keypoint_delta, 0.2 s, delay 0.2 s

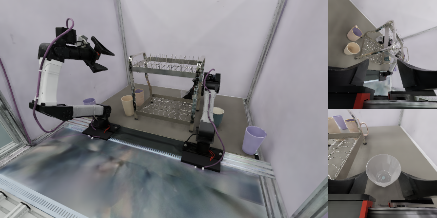R 180 527 1111, -92 9 37, 37 2 93, 92. L -292 179 794, 55 25 80, 57 -80 -15, 92. Camera 584, 0 51 86, 100 0 0

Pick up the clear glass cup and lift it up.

R498495504501500496498497497 L500500500
